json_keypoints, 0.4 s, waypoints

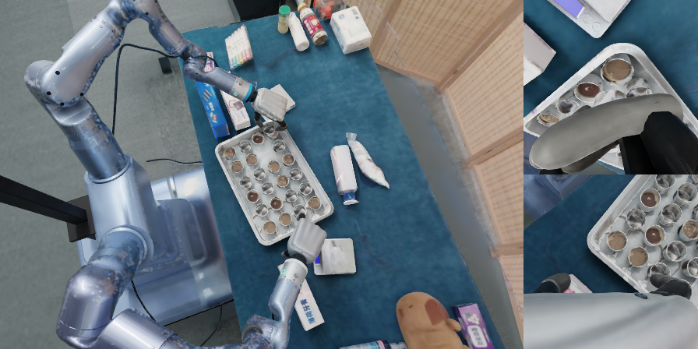R 402 -181 130, -29 26 -92, 67 74 0, 94, tips -15 77 131, -23 158 140, -31 77 83, -45 60 77, -63 68 61. L 452 183 81, -21 -35 -91, 86 -52 0, 39, tips 13 93 119, 28 129 139, 32 74 89, 50 64 80, 65 80 68. Camera 286 -269 1062, 9 29 -95, 95 -30 0
{"right": {"points": [437.6, -212.6, 240.3, 364.5, -223.4, 129.9, 440.4, -138.6, 130.1], "thumb": [-15.3, 76.7, 131.5], "index": [-23.1, 158.2, 140.3], "middle": [-31.2, 76.7, 83.1], "ring": [-45.0, 60.3, 77.1], "little": [-63.3, 67.7, 60.8]}, "left": {"points": [477.7, 224.8, 190.7, 477.2, 167.5, 81.3, 427.1, 197.9, 81.4], "thumb": [13.3, 93.4, 119.5], "index": [28.4, 128.9, 139.0], "middle": [32.2, 73.9, 88.6], "ring": [49.9, 64.0, 79.9], "little": [64.9, 80.4, 68.3]}}

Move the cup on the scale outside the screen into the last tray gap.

{"right": {"points": [420.0, -248.9, 256.4, 345.9, -262.0, 145.5, 426.7, -173.7, 145.6], "thumb": [-15.3, 77.1, 131.3], "index": [-23.2, 157.9, 140.4]}, "left": {"points": [462.8, 190.5, 181.8, 452.7, 136.2, 73.2, 417.4, 159.3, 73.2]}}
